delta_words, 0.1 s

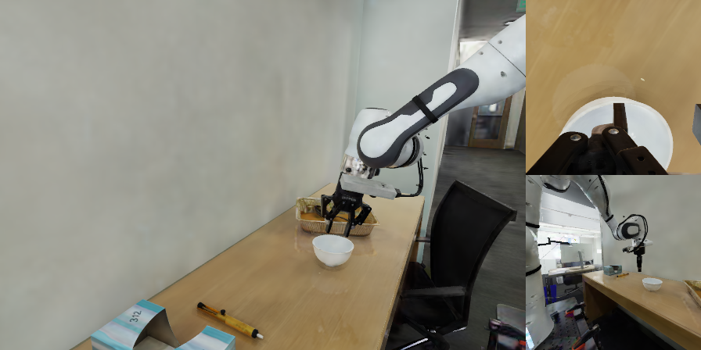R 213 354 818, -21 98 2, -98 -21 -1, 50. Camera 499, 0 23 97, 100 -1 0

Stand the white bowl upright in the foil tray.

R right 50 down 4 away 46 tipnear 1 cw 11 tipleft 3 open 1
